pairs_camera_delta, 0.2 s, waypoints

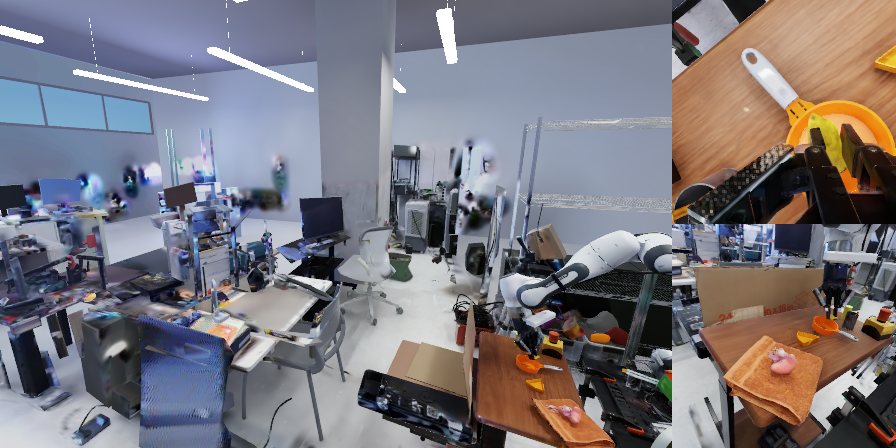R 826 552 1308, 25 96 -10, -89 18 -42, 19. Camera 888, 0 -98 -22

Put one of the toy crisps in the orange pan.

position x=-4 y=+16 z=+7 rotation rx=-0.4 ry=-0.9 rz=+1.2 grip=-19
